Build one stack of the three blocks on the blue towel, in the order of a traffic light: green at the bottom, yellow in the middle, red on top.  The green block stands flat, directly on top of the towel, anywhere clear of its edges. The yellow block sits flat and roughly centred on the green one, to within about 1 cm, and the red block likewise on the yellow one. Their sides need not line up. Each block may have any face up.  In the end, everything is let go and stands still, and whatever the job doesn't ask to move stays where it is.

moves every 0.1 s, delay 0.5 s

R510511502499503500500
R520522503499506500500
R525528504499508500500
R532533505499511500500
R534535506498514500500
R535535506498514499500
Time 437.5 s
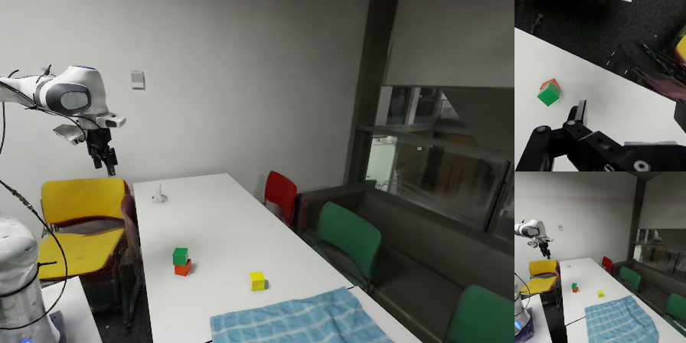C518 R369583474498599514420490559087e320525356

R536536506498516499500
R537537506498517499500
R535537505497517498500
R536537505497517498500
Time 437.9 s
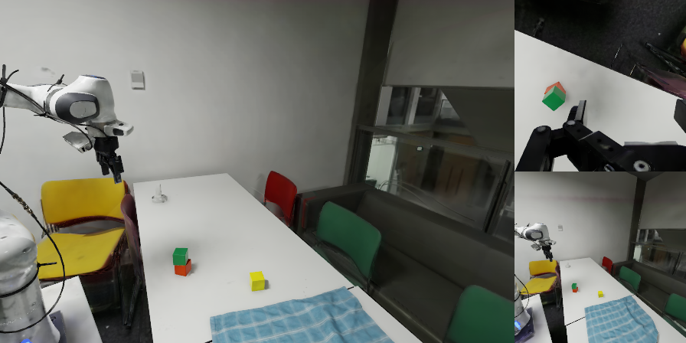C518 R375590474497599513424490565087e321523360

R536537506496518498500
R535536506496518498500
R536537506496518498500
R536538506496518498500
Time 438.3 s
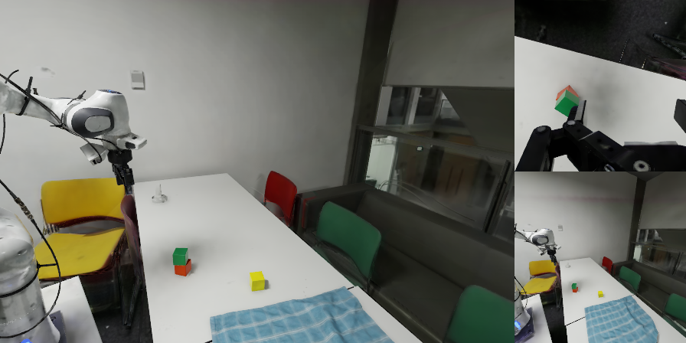C518 R384600476497599511435490575087e323519367

R535537506497518499500
R535537506497518499500
R536537507497518499500
R535536508497517499500
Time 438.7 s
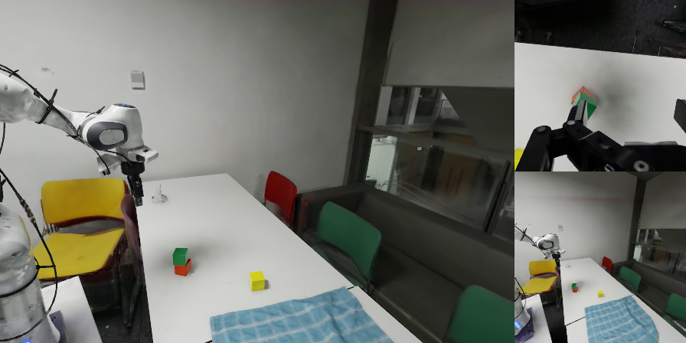C518 R394611477499600509449492585087e328516376

R535536509497516499500
R535536511497516499500
R534535511497515499500
R533537512497514500500
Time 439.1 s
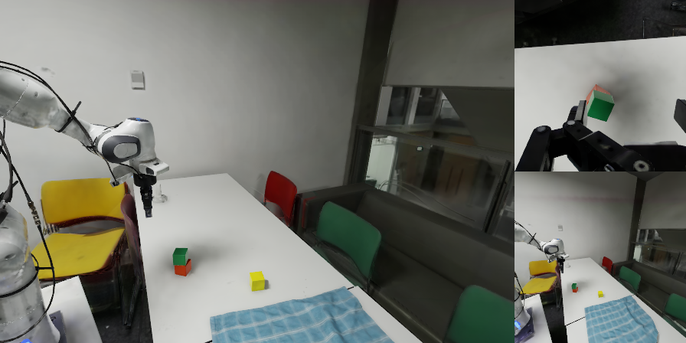C518 R403622477499600506464494593087e335513385

R533538512498513500500
R532537512498512500500
R524527510499509500500
R520524509499506500500
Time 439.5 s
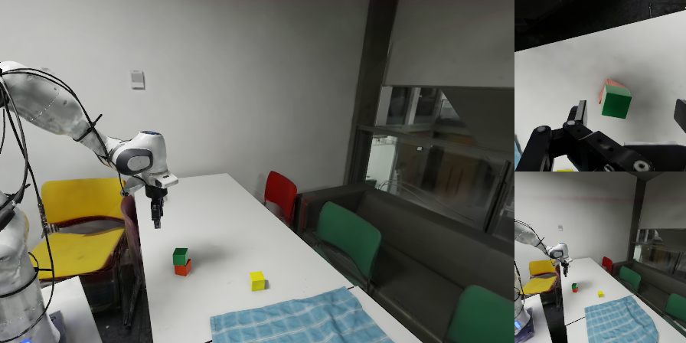C518 R412633478500600503480497598087e345513394

R518520509500504499500
R517518507500503498500
R515514506
R514513505
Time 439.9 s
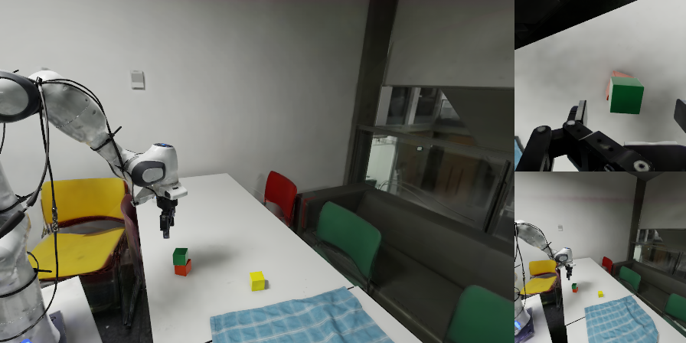C518 R420644479500600500492500600087e357514402

R513511504
R512510503
R511509503
R511508503
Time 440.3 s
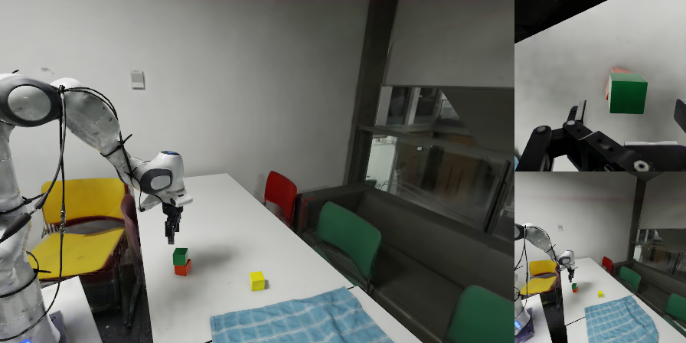C518 R423651480499600500495500600087e364516406

R510508503
R509507502
R508505502
R508503502
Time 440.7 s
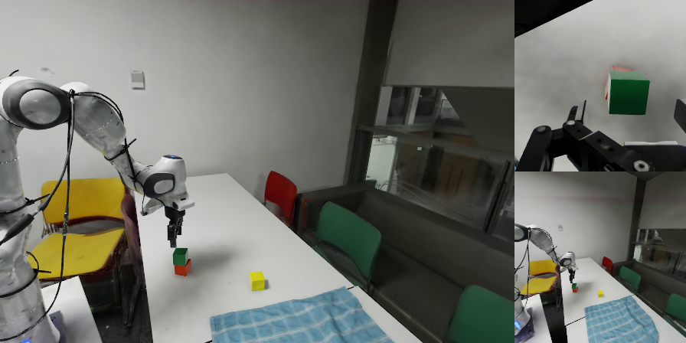C518 R425654481499600500495500600087e368517408

R508501502
R508500502
R508499501
R507499501
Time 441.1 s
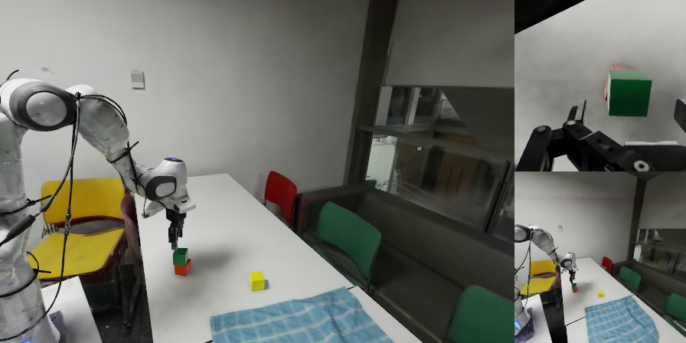C518 R426657481499600500495500600087e370518409

R506500501
R504500501
R502500501
hold
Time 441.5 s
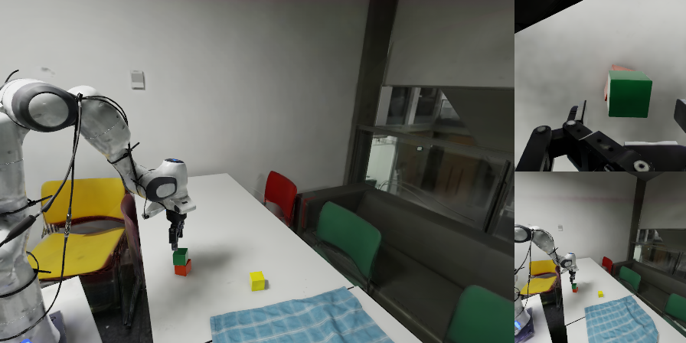C518 R426657481499600500495500600087e371518409

hold
hold
hold
R500513501500501501500
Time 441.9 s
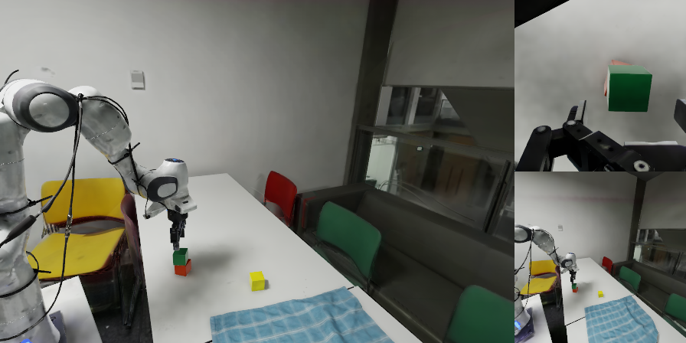C518 R427657481500600500496500600087e371518409

R500523502500502501500
R501530502
R501530503500503501500
R500526503
R500520504
R499515504
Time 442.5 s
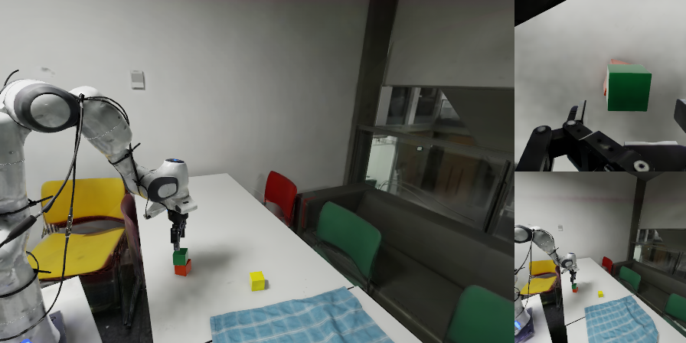C518 R428658482500600500497500600087e372519410

R499512503
R499510503
R498510502
R498510502
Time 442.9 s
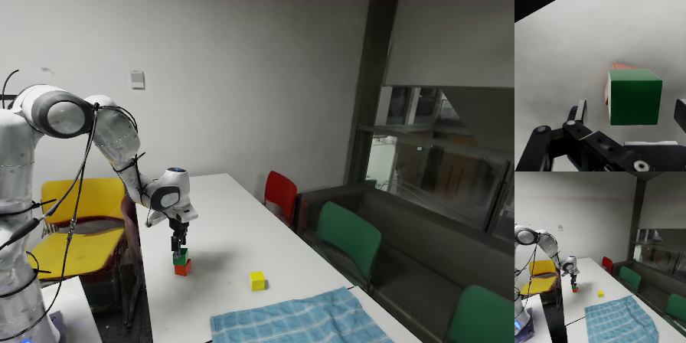C518 R428666481500600500500500600087e378521413

R498509502
R499506502
R499503502
R499501502
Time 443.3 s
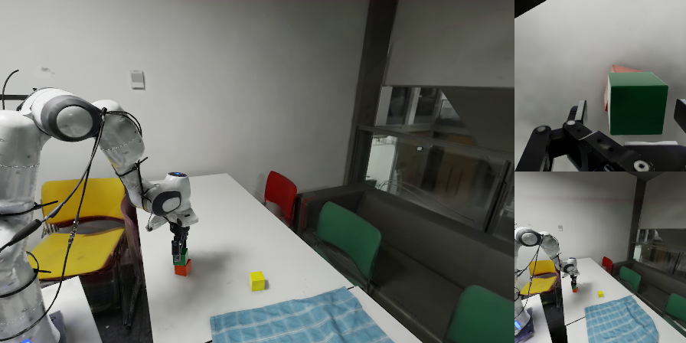C518 R428670482499600500500500600087e381523415

R499500502
R499500502
R499500501
hold
